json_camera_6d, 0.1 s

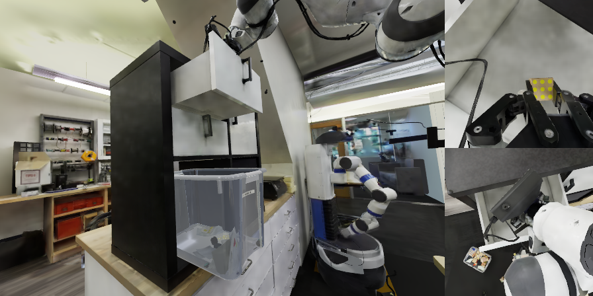R -32 -239 618, -42 91 3, 5 -1 100, 30. Camera 379, -6 -100 7
{"arm": {"position": [-0.032, -0.239, 0.618], "rotation": [-0.908, -0.417, 0.044, 0.052, -0.007, 0.999], "gripper": 0.030}}

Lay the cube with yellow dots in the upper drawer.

{"arm": {"position": [-0.024, -0.215, 0.619], "rotation": [-0.934, -0.349, 0.077, 0.075, 0.020, 0.997], "gripper": 0.000}}
